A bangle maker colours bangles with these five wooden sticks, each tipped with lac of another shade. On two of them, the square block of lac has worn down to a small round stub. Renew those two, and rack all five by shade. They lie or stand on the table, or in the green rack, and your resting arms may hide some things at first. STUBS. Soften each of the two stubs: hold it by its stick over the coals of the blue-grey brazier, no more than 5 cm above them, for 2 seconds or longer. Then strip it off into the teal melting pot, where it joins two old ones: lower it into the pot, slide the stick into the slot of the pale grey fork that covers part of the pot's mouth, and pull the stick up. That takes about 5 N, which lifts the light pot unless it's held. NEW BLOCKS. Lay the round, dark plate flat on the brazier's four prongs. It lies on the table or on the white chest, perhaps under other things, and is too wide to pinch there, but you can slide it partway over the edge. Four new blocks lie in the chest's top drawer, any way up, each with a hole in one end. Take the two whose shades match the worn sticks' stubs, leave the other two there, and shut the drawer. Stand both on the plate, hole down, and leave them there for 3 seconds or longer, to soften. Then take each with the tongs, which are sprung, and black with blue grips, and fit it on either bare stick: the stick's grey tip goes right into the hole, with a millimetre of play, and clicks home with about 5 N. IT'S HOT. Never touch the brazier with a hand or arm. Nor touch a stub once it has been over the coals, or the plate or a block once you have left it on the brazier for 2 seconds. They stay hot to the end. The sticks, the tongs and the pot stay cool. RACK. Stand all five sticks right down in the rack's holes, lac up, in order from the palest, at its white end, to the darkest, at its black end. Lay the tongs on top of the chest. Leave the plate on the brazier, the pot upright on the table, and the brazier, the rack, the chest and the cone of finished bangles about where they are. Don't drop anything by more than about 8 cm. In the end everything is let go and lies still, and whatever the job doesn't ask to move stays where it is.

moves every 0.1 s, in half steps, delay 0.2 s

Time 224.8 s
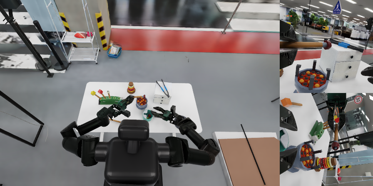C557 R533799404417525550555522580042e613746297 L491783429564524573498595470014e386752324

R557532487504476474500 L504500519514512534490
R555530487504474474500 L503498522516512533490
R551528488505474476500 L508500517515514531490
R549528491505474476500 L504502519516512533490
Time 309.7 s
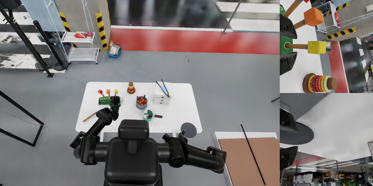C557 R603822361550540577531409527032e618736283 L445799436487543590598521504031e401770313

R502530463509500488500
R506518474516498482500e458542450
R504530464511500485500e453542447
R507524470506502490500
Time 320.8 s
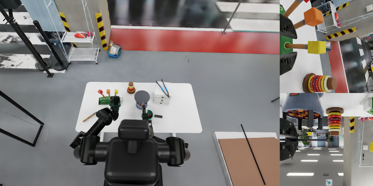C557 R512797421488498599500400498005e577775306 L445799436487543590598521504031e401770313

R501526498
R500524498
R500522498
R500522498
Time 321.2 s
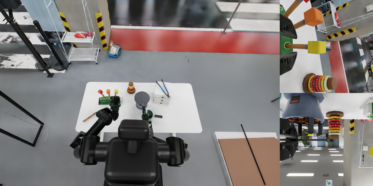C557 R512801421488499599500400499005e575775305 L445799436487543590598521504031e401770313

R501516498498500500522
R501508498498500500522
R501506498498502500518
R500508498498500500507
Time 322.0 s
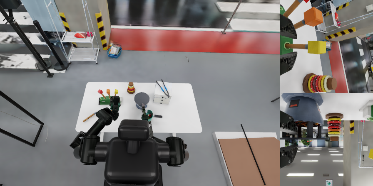C557 R512803421488498599500400498025e574776305 L445799436487543590598521504031e401770313

R503504485
R503504470
R501500461
R500498463
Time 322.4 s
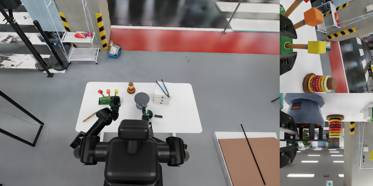C557 R513804419489499599500400499025e575776304 L445799436487543590598521504031e401770313

R499498476
R499500480
R501498479
R499498480
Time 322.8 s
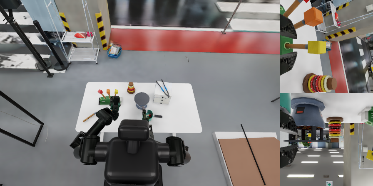C557 R513805413489499599500400499025e577776300 L445799436487543590598521504031e401770313

R500496482
R500496490
R500498490
R499498486
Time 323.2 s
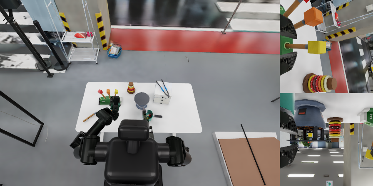C557 R514805410489500599500400500025e578775298 L445799436487543590598521504031e401770313

R498498484
R497498488
R499496494
R500496498
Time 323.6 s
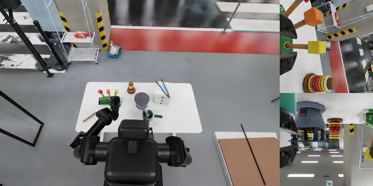C557 R514805408489500599500400500025e578775297 L445799436487543590598521504031e401770313

R498496499
R498496499
hold
hold
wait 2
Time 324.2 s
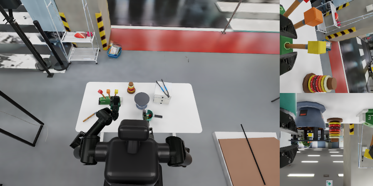C557 R514805407488499599500400499025e579775296 L445799436487543590598521504031e401770313

R504496501499502506500
R511492504499502515500
R520484506498504525500
R528480508497506530500
R533480511497506533500
R540484511500506535500
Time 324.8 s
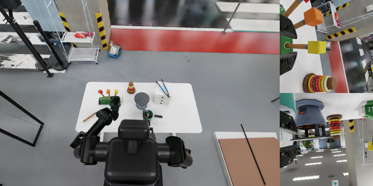C557 R516803408490499600513401501025e580775294 L445799436487543590598521504031e401770313

R544488514500508535505
R545494516498508535505
R545494518500506537505
R547496518500506535500
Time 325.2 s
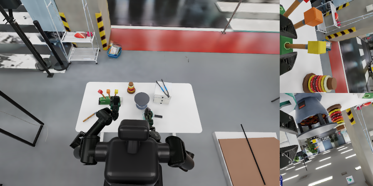C557 R523800410495499600539408501027e582774289 L445799436487543590598521504031e401770313

R549500517500508535500
R547500518500508535500
R547502518500508535500
R547500518500508535500
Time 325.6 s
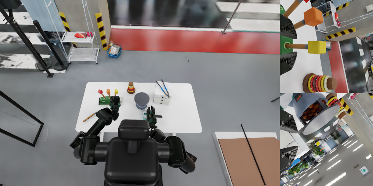C557 R531799413499498600563422499031e584773286 L445799436487543590598521504031e401770313

R549502517500508535500
R549502517502508534500
R549504515502506534505
R547504516500506535505
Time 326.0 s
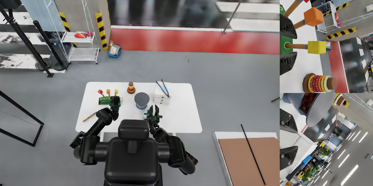C557 R539799417504498600581442496031e584773284 L445799436487543590598521504031e401770313

R547504516500506535500
R545502516502508534500
R544506514501508533500e482508494
R536506514502504528500
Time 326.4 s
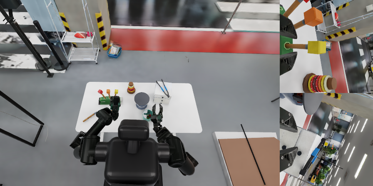C557 R548799420509499600593465492035e583773283 L445799436487543590598521504031e401770313

R531504511501504522500
R525504511500504518500
R517502510502502516500
R516504509503502512500
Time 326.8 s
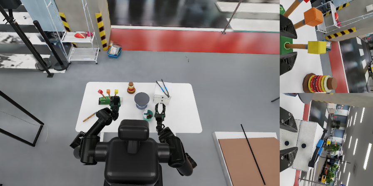C557 R554799422512500599598484488036e580774283 L445799436487543590598521504031e401770313

R517500510503502512500
R512500507500502510500
R510498510502502510500
R510498510503502512500
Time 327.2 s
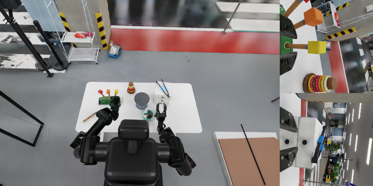C557 R557800424513500599599494487036e579775283 L445799436487543590598521504031e401770313

R510500508500502508500
R505498505
R501496504
R501498504
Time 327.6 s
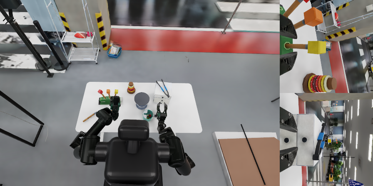C557 R559800425514501599599500486036e578775283 L445799436487543590598521504031e401770313

R501498504
hold
hold
hold
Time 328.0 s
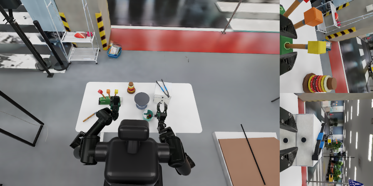C557 R559800425514501599599500486036e578775284 L445799436487543590598521504031e401770313

R502500516
R505498530
R505496538
R506498534
R504500528
R503500520
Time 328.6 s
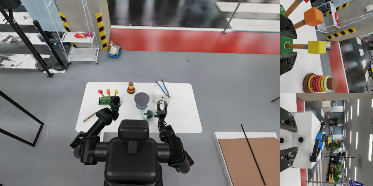C557 R559800431514501599599500486036e577776288 L445799436487543590598521504031e401770313

R502500516
R501500514
R503502512
R501500512
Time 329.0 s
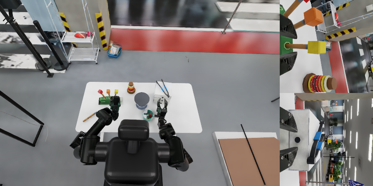C557 R560800435514501599599500486036e576776291 L445799436487543590598521504031e401770313

R501500514
R501500512
R501502506502500500464
R500502502502500500464
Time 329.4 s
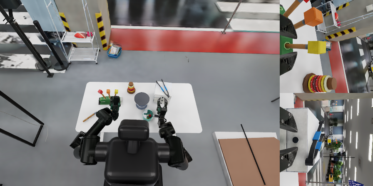C557 R560799437514500599599500486036e575777293 L445799436487543590598521504031e401770313

R500502500500500500475
R498500499500500500486
R498500499500500500486
R498500499500500500486
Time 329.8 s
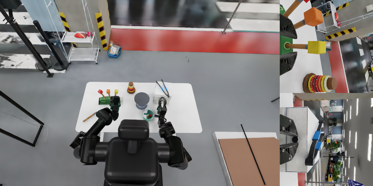C557 R561800438514500599599500486015e575777294 L445799436487543590598521504031e401770313

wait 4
R496500481
R493500461
R492502448
R493502442
R492500440
R492500440
